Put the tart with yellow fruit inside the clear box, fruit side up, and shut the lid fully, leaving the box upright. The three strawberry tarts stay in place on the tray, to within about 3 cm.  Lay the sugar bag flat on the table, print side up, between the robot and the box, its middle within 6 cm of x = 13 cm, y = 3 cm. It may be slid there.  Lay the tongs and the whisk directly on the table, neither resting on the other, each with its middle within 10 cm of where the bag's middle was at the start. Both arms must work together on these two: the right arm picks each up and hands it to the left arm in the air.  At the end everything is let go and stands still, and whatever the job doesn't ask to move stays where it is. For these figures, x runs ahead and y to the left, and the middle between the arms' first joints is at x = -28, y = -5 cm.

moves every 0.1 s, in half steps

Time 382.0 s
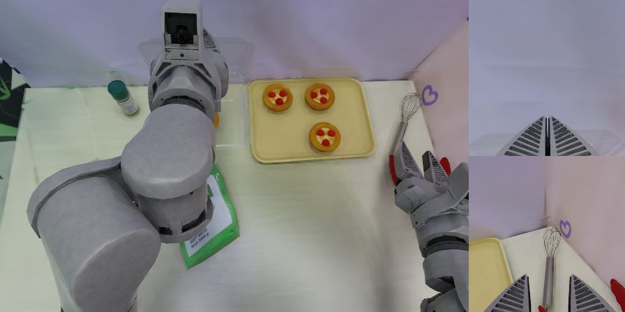C573 R602636299532553579593500462047e560614157 L490600338499548588600500501002e454600205

R503540513500504500500e513502496 L499536430509500500505
R503526508e516504495 L494528454504498500505
R503528508 L495534457502498501505
R501536512498502499500 L499538448502498501505
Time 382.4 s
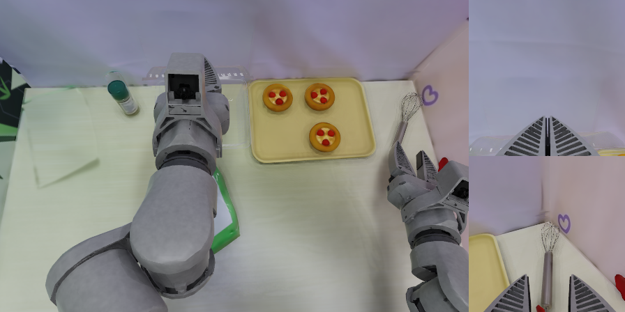C573 R604642301534553578592500460047e562614157 L490606327499544590600500501002e450607193

R498528508 L497532461500500500505
R499520511 L496538464499500502505
R504522515 L497546458499498502505
R501518512 L497538467497498501505e499516457
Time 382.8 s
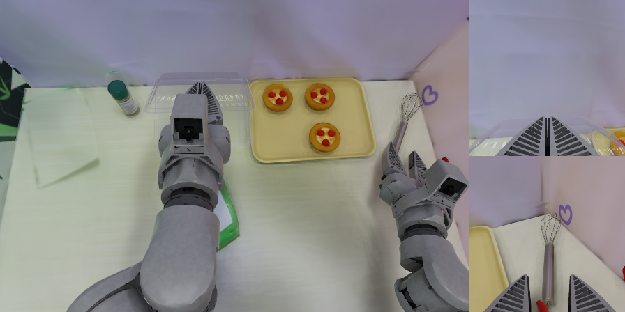C573 R604648303534553577591500460047e562614157 L491614319499545589600500501002e448610184

R503514508 L494542472498500499505
R503514508 L497550470498500499505
R504510506 L496544473497498501505e496510464
R504506506 L498538481497498501505
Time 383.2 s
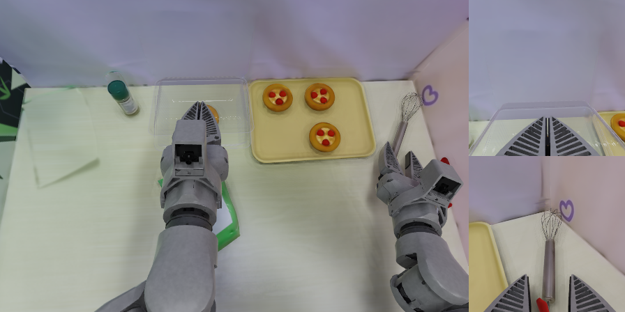C573 R604651304534553577592500460047e562614157 L491622314499546589600500501002e446612176

R504506506 L500536487498500499505
R504506506 L497536487499500502505
R504504506 L494530490499500502505
R503500504e511502501 L496520494499500502505
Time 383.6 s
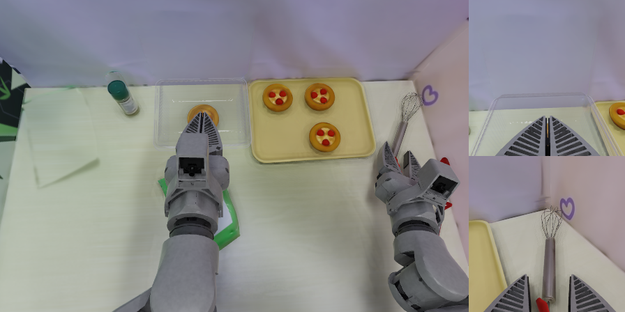C573 R605652305534553577591500460047e563614158 L491628312500547588600500500002e445612173

R503500504e512502499 L495516497499498502505
R500504504 L496516498500498500505e506504488
R496506504 L495516497500498500505
R494504504 L497514496500500500505
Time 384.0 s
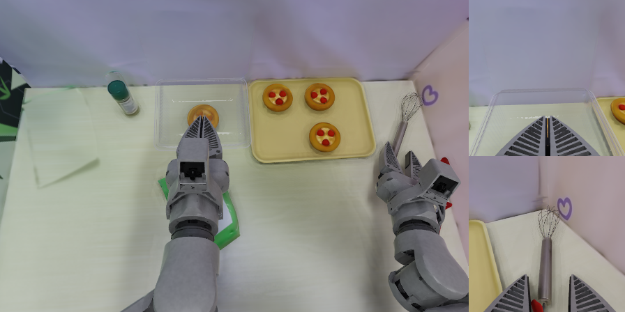C573 R606653305535553577591499459047e564615158 L491630312499547588600500501002e445613171

R494502504 L496512498500500500505
R494502504 L496512498499500502505
R494504504 L496512498499500502505
R494504504 L496510500500498500505
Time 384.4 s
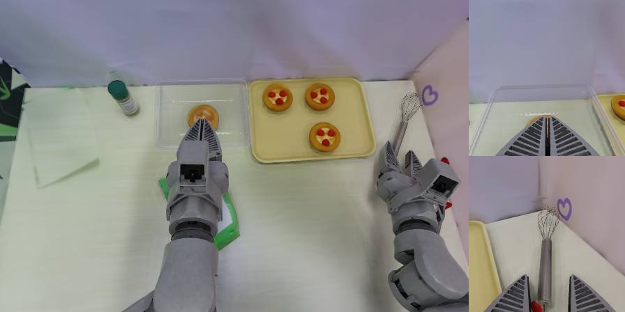C573 R606653305535553577591500459047e564615158 L491632311500547588600500501002e444613170

R492504503 L496506500500498500505
R492504503 L497504501500500500505
R492504503 L497502501499500502505
R493504501 L496502500499500502505
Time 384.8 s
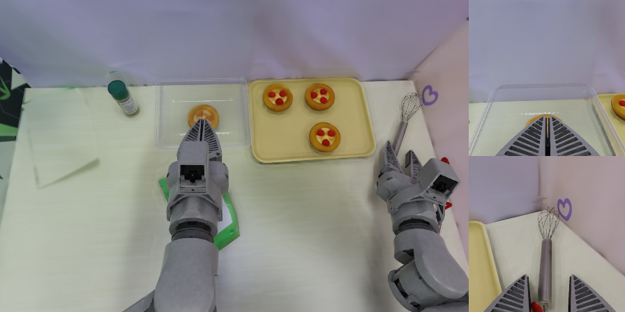C573 R606653305535553578591500459047e564615158 L491633311500547588600500501002e444613170

R493504501 L496502500499500502505
R493504501 L496502500500500500505
R493504501 L496502500500500500505
R493504501 L498502499500498500505
R493504501 L498502499500498500505
